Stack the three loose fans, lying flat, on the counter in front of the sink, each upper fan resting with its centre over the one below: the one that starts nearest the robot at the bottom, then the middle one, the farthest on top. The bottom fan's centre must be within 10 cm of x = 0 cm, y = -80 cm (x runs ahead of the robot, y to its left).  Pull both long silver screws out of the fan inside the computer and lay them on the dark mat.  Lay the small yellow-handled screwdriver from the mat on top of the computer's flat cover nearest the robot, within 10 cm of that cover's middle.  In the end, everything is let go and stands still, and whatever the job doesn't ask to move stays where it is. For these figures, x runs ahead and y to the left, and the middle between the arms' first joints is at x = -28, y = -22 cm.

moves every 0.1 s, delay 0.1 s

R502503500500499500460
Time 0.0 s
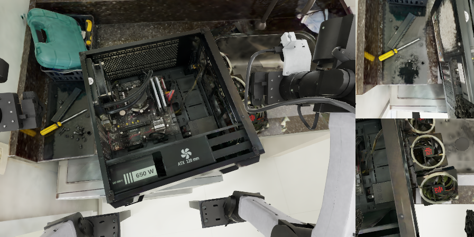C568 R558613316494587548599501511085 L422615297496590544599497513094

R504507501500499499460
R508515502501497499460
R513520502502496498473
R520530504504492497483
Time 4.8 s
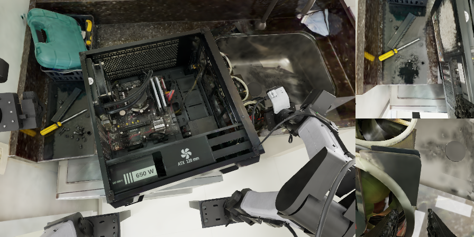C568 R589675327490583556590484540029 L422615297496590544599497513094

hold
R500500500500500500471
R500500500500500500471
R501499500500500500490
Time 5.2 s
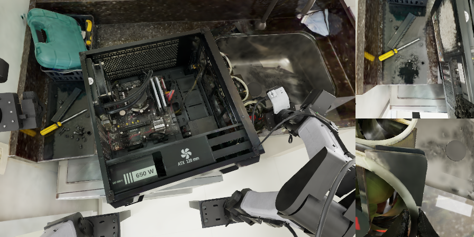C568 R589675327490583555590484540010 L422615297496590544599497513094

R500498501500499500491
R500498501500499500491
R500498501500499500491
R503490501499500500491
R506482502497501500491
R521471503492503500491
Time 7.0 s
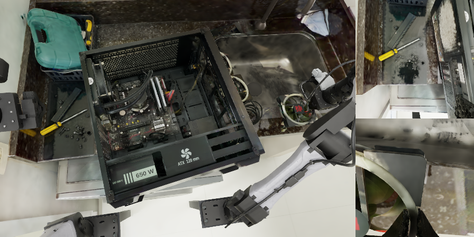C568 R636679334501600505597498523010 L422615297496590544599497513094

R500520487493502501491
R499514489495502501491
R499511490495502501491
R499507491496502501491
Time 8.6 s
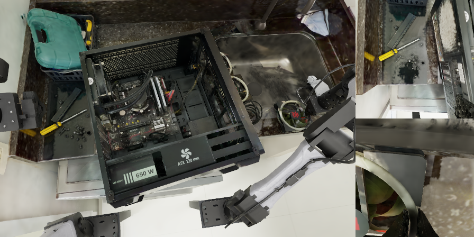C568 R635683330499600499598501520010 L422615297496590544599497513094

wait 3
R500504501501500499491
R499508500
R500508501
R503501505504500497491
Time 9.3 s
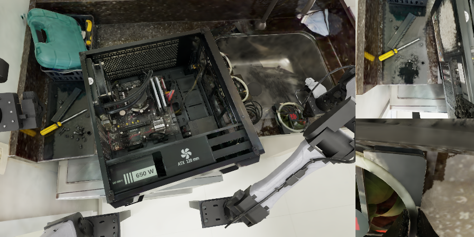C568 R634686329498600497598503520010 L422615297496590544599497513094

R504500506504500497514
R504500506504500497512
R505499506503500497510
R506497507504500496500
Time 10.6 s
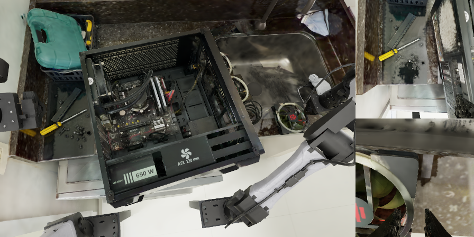C568 R632677332500600505598499520027 L422615297496590544599497513094

R420468536519494516500
R421476540521495516500
R424479541522496516500
R426483542522497514500
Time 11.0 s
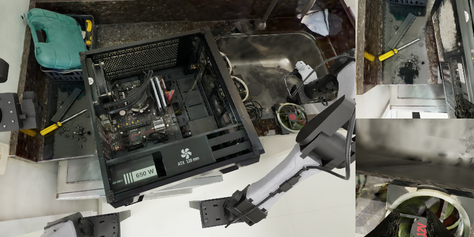C568 R608672340485597518596509527027 L422615297496590544599497513094

R428486545522497513500
R436492542520498511500
R444495539518498509500
R459494533515499507500
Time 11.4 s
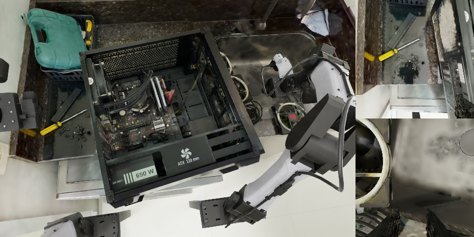C568 R587674349475592530594515532027 L422615297496590544599497513094

R470491528514500506500
R482486522512500504500
R489484516509500503500
R492483513508499503500
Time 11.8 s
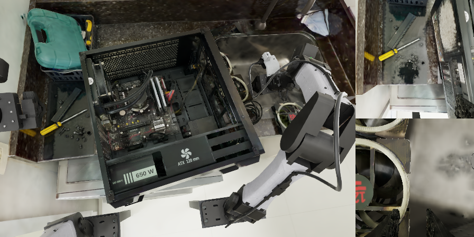C568 R582676354473589536594515531027 L422615297496590544599497513094

R492483510507498503500
R491484509506498502500
R491484508506498502500
R492486507505498502500
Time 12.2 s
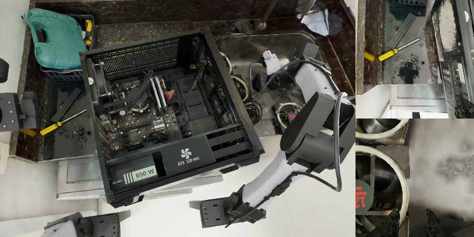C568 R581674355472588539594515532027 L422615297496590544599497513094

R494490505504498501500
R498496503
R500499502
hold
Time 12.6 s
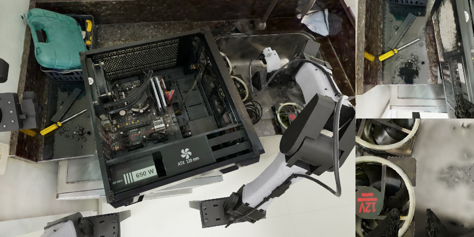C568 R580672356471586541593516533027 L422615297496590544599497513094

hold
R499506502
R498511503501499501500
R496518504
R494526503
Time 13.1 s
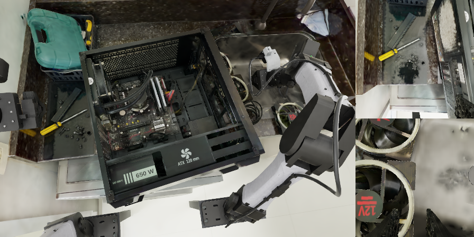C568 R579671358471585544593514535027 L422615297496590544599497513094

R493532501497500502500
R493535501497500502500
R495538500496501502500
R495540498495501502500
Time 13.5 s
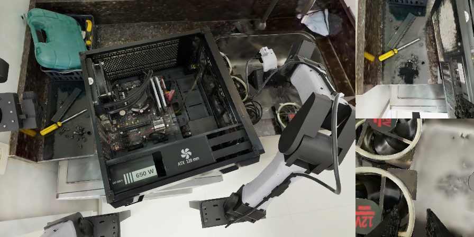C568 R578675360471584545592513536027 L422615297496590544599497513094

R497534497495501502500
R498528497495501502500
R499524496495501502500
R499524494494501502500
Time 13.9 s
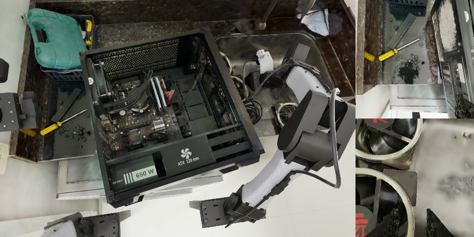C568 R577677361470584546592513536027 L422615297496590544599497513094

R499524494494501502500
R499524494494501502500
R499520494495501501500
R499512495496501501500
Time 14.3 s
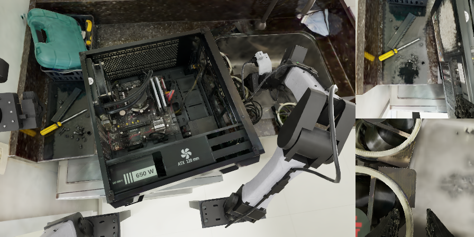C568 R577683360469585542592516535027 L422615297496590544599497513094

R500504498
hold
hold
hold
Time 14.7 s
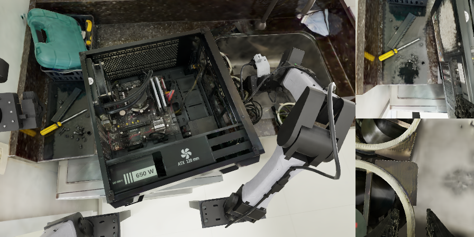C568 R576683359469585542592517534027 L422615297496590544599497513094

hold
R501500500500500499473
R501499500500500499473
R501499500500500499490
R501499500500500499491
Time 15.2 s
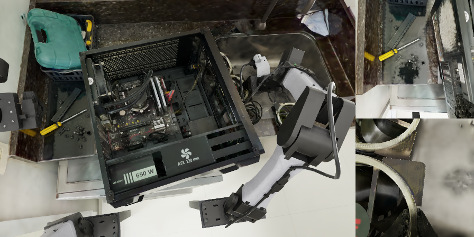C568 R576683359469585542592517534010 L422615297496590544599497513094

R501499500500500499491
R501499500500500499491
R502491501
R503483501
R512469509501501498491
R519457516502502498491
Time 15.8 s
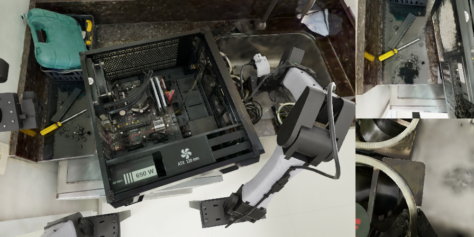C568 R577682359470586540593516534010 L422615297496590544599497513094

R537453520503506496491
R551460515501509494491
R567475499498511494491
R574484487497512493491
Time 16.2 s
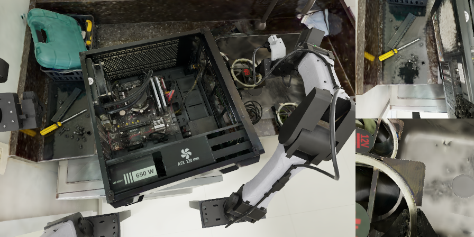C568 R590666368479585548596508527010 L422615297496590544599497513094

R572493469497509494491
R567497458498506495491
R560501448499502496491
R555503443500500496491
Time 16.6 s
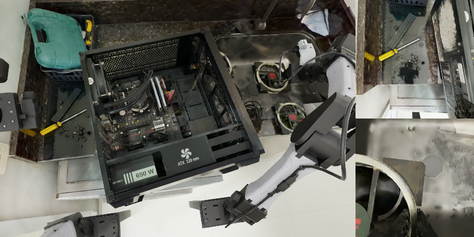C568 R614667358489587547599504515010 L422615297496590544599497513094

R548501441501498497491
R544492445504497496491
R534486457506496496491
R526485465507495496491
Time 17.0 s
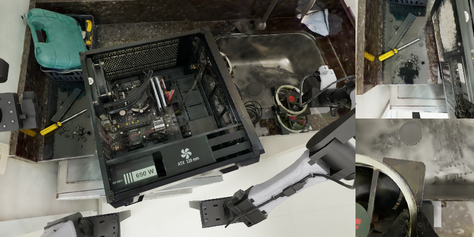C568 R632674338493590543599503510010 L422615297496590544599497513094

R513490479507494497491
R505495488507494498491
R499499497507495499491
R499501502508496498491
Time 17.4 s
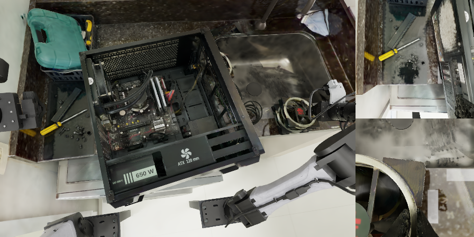C568 R635677331492590543599503512010 L422615297496590544599497513094

R500497504508497498491
R501493504507497498491
R501492503506498498491
R502492503505498497491
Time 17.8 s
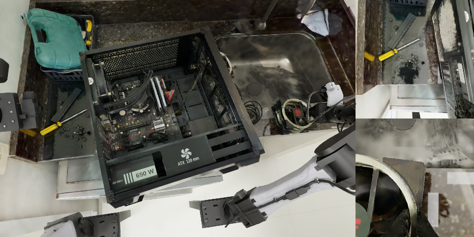C568 R635679331491589545599503513010 L422615297496590544599497513094

R502492503505498497491
R502491503505498498491
R502492502504498498491
R501492503504499498491
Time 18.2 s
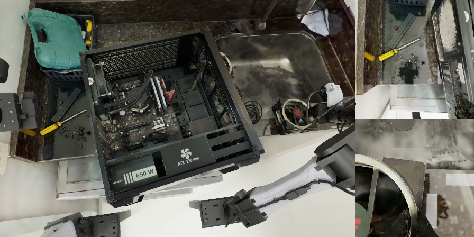C568 R635679332492588546599501514010 L422615297496590544599497513094

R499492502
R499492501
R499492501
R499493500
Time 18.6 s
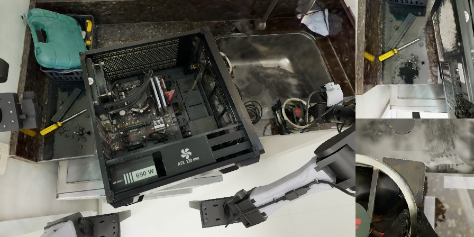C568 R635678332493587548599500515010 L422615297496590544599497513094

R500495499
R500498499
hold
R500501498
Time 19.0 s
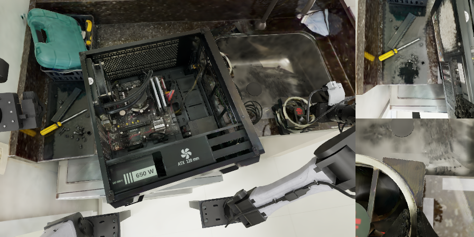C568 R635676332493587549599499515010 L422615297496590544599497513094

R499501498
R499501498
R500501499
hold
R499506498499500501491
R499511496499500502491
R499511496
R498511497
R497510498498500502514
R496510499498499502512
R496510499498499502510
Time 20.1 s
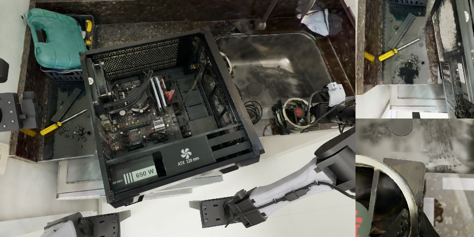C568 R636677332493587549599500515021 L422615297496590544599497513094

R497510499
R497510499
R498509499
R498501498
R499493497
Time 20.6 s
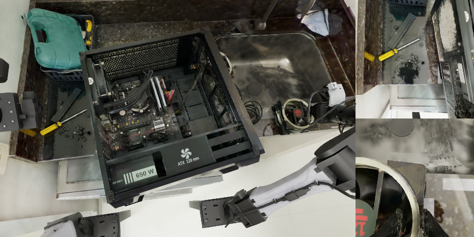C568 R636677332493587549599500515021 L422615297496590544599497513094

R491480501499503502500
R485467506500506503500
R467465518501515506524
R448463531501522508524
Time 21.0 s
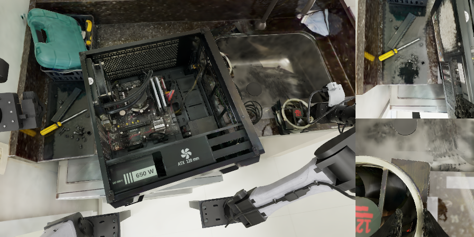C568 R629673334490587548599506510038 L422615297496590544599497513094

R435469539502528509512
R437477542502532510500
R446483541502537509500
R453483543503539508500
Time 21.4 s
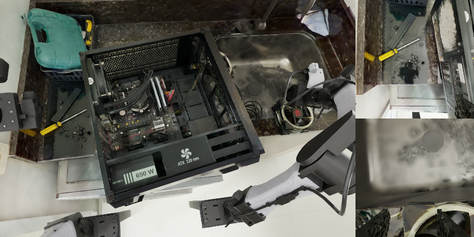C568 R605669345488587548598518493044 L422615297496590544599497513094

R454487544504539507500
R454490545505538507500
R456500544505536506500
R458507544506534504500
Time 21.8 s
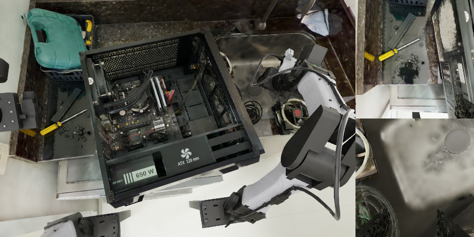C568 R583669357491587549591527468044 L422615297496590544599497513094

R467515540505531503500
R474523536504527503500
R487521528503523501500
R495512525505520499500
